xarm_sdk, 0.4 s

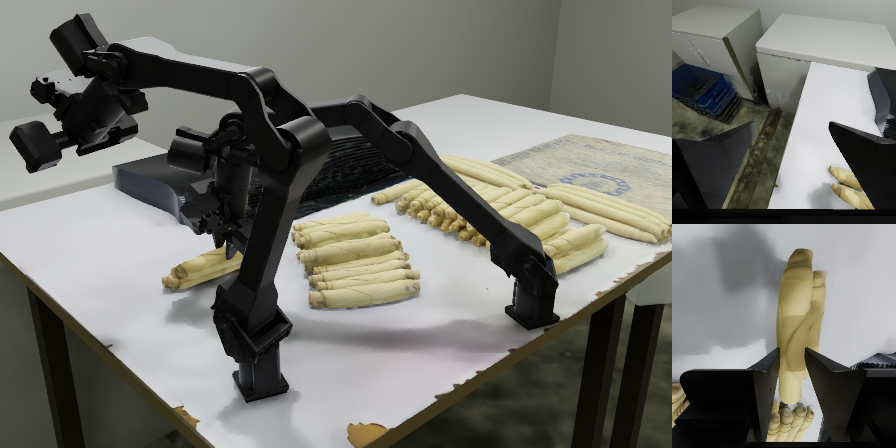R 311 191 73, 28 8 -96, 90 32 29, 27. L 286 438 277, 61 45 -65, 59 -80 0, 86. Camera -811 461 604, 85 -36 -39, -39 -92 0
right.set_servo_cartesian([311.5, 191.2, 72.6, 163.2, 0.9, 109.2])
right.set_gripper_position(263)
left.set_servo_cartesian([285.6, 437.8, 276.9, 179.7, -49.6, 36.7])
left.set_gripper_position(850)

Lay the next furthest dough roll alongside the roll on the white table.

right.set_servo_cartesian([313.5, 192.5, 57.3, 164.5, 0.8, 109.2])
right.set_gripper_position(248)
